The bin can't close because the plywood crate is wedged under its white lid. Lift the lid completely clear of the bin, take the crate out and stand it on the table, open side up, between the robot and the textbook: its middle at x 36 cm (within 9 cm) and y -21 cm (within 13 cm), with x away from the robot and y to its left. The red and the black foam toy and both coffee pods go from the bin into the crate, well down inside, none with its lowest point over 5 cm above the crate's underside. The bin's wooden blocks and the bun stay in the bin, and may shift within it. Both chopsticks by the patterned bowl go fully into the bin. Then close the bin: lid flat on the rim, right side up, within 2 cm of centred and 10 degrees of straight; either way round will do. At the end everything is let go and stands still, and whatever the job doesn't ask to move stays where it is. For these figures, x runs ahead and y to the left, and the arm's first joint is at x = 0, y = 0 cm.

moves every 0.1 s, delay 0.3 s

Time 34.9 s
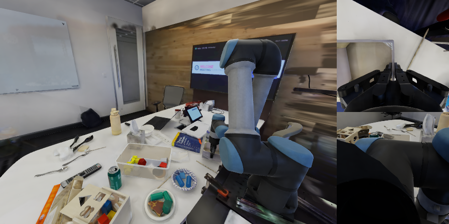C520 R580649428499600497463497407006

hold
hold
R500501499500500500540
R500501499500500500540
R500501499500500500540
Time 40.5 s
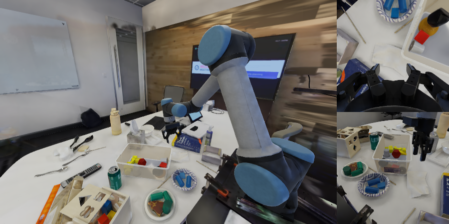C520 R510624438520598495404518481064

R464488482505512497500
R468489482504510498500
R472490483504509498500
R476492486504507498500
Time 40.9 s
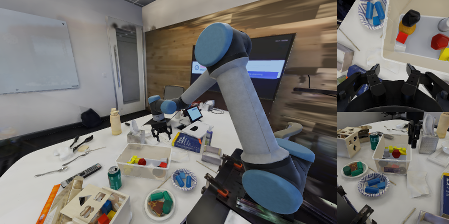C520 R493618432524597499403524501064

R481494489503506498500
R486496491502504499500
R492498494
R496500497
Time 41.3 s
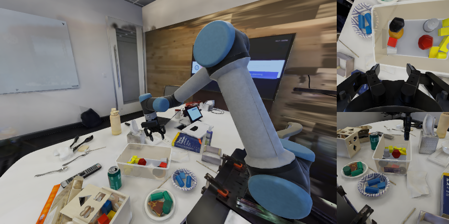C520 R484614426526597501404526512064

hold
hold
hold
hold
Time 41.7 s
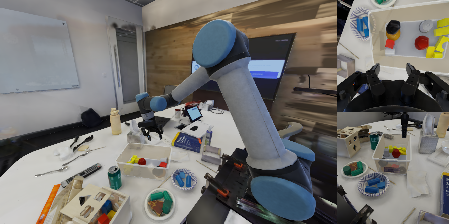C520 R482613425526596501404526514064

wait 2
R507523501500501496500
R525571501501503486500
R544612498502504478500
R545603495502503480500
R526554495501501490500
R508514498
hold
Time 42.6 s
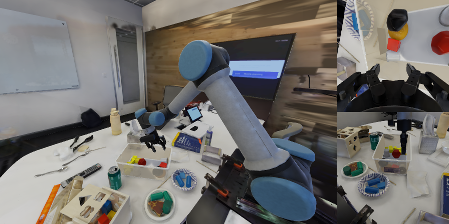C520 R494644424546589501412545518064

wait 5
R500504501
R500509501501500501500
R500508501
R500508500501500502500
R500509500
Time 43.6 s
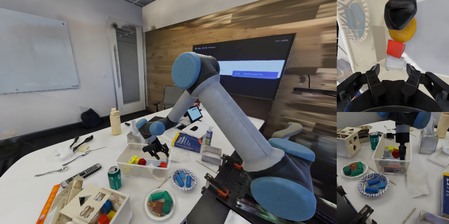C520 R495649424547588502413546518064

R500511500
R499509500500500504500
R496508501500500507500
R495507501501499509500
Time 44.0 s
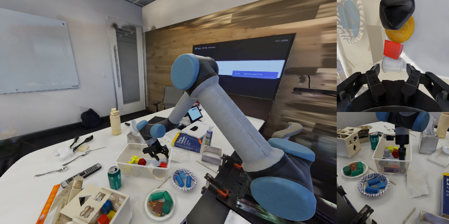C520 R495652424546589503412544519064

R495505502501499507500
R496504501501499507500
R495502502500500506500
R496502501501500506500
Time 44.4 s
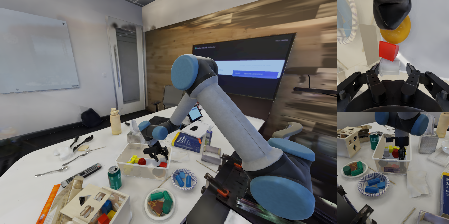C520 R494654424539592504409537518064

R496501502501500506500
R496501501501500505500
R496500502500500505500
R497500501500500504500
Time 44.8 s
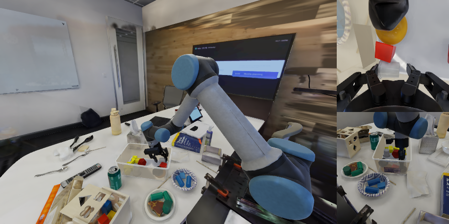C520 R492656424531595506406529518064

R498500501500500504500
R497500501501500503500
R497499502501500503500
R497500502501500504500
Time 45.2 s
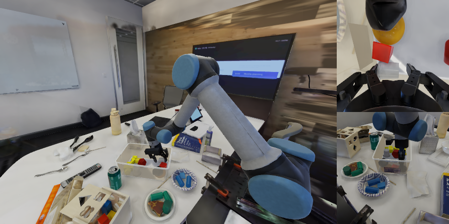C520 R491656424526596506405525518064

R497500501500499504500
R497500501500499504500
R497500501500500503500
R497500501501500504500
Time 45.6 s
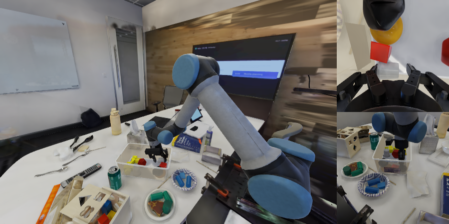C520 R490657424522597507404521517064

R497500501501500504500
R498500501501500504500
R498500502
hold
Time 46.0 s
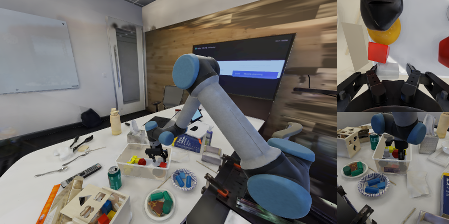C520 R489657424518598508403516517064

hold
hold
hold
hold
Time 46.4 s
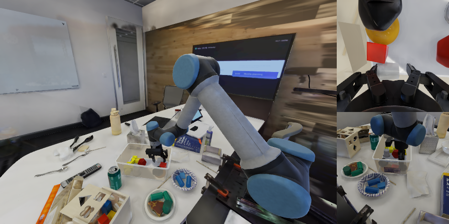C520 R489657425515598508402514517064

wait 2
R500500500500500500460
R500500500500500500460
R500500500500500500460
R500500500500500500460
R500500500500500500460
R500500500500500500460
